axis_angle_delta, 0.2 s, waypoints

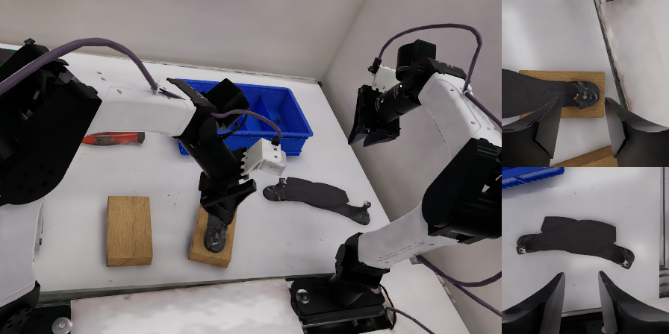R 270 -380 205, 47 -8 -88, -16 -99 0, 36. L 142 -65 133, -30 -65 -69, -95 30 13, 46. Camera -267 192 715, 61 -39 -69, -25 -92 30

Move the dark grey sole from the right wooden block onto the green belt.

right position: 0.0 0.0 0.0; gripper: 3.6
left position: -0.7 -0.1 -0.1; rotation: -0.41 0.81 -0.42 2.4; gripper: 4.6
